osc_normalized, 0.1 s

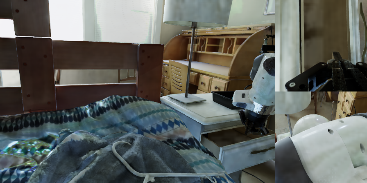R 395 -164 23, 18 -50 -85, -82 40 -41, 0. Camera 280 671 359, 63 -73 -25, -75 -66 4

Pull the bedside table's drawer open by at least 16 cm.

[-0.016, 0.008, 0.003, -0.005, 0.001, 0.005, 1.00]
